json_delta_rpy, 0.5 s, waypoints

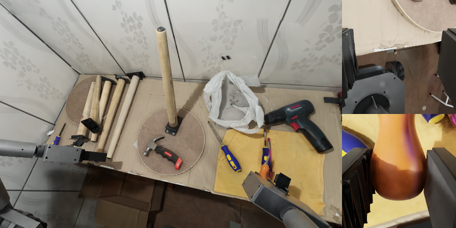R 538 -264 111, 38 9 -92, -35 -91 -23, 29. L 506 261 142, 14 -57 -81, 0 -82 57, 49. Camera 492 -126 681, 35 28 -90, 21 -95 -21

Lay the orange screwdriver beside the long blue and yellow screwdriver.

{"right": {"position": {"x": -25.7, "y": 191.9, "z": 7.7}, "rotation": {"roll": 23.0, "pitch": -9.2, "yaw": 7.7}, "grip": 0.00}, "left": {"position": {"x": 12.5, "y": -86.1, "z": 4.2}, "rotation": {"roll": -11.6, "pitch": -0.2, "yaw": 0.4}}}
